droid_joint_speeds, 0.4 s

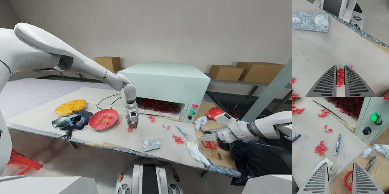R joints -113 -49 48 -138 23 -66 55, 225 -359 98, 46 33 -82, 58 -82 0, 72. L joints -46 28 140 -98 -12 -17 -51, 319 120 63, -3 0 -100, -30 95 1, 22. Base. Camera -119 25 594, 87 0 -50, 0 -100 0

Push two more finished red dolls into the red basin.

[0.00, 0.00, 0.00, 0.00, 0.00, 0.00, 0.00, 0.40, -0.04, 0.07, -0.08, -0.04, -0.01, -0.01, -0.10, 0.87, 0.000, 0.000, 0.000]
